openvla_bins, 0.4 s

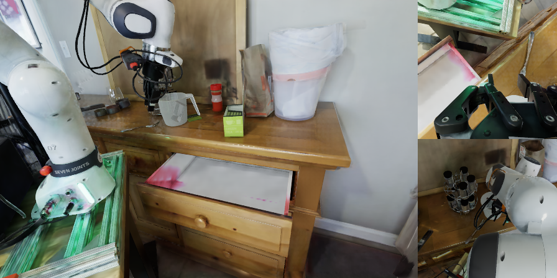R -225 -126 761, -27 82 50, -46 -57 68, 45. Camera 344, -9 -88 -46

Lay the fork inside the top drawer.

86 149 186 102 172 123 126
